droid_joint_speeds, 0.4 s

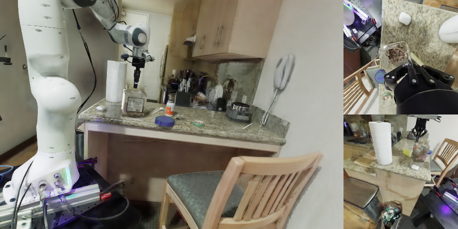R joints -5 -6 25 -117 6 112 54, 490 200 166, -2 4 -100, 61 79 2, 5. Camera -199 -658 336, 75 60 -28, 65 -75 15

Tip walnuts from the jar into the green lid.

[0.00, 0.01, 0.01, 0.01, -0.01, -0.01, 0.01, 1.00]
